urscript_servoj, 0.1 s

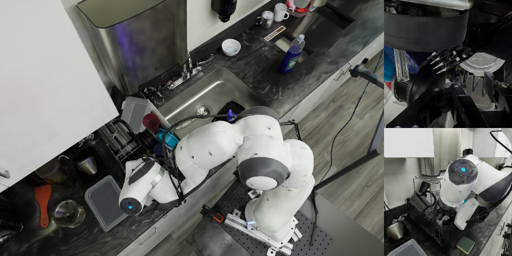R joints -2 16 38 -130 -72 126 86, 517 216 170, 51 -44 -74, 11 89 -44, 30. Camera 98 344 1251, 31 -33 -89, -74 -67 -1
servoj([-0.0314, 0.2713, 0.6695, -2.2758, -1.2581, 2.2012, 1.5074])
rq_move(164)

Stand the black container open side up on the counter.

servoj([-0.0462, 0.1718, 0.6909, -2.2990, -1.1679, 2.2078, 1.4495])
rq_move(165)
